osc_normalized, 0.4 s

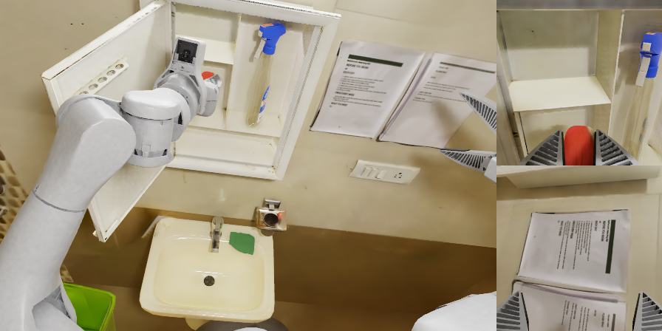R 348 -322 832, 94 1 -33, 33 3 94, 119. L 593 151 805, 80 -45 -40, -48 -88 1, 32. Camera -5 332 1257, 58 -32 -75, -31 -94 16

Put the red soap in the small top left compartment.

[0.000, 0.000, 0.000, 0.000, 0.000, 0.000, -0.98, 0.038, 0.034, 0.118, 0.000, -0.002, 0.000, 0.53]
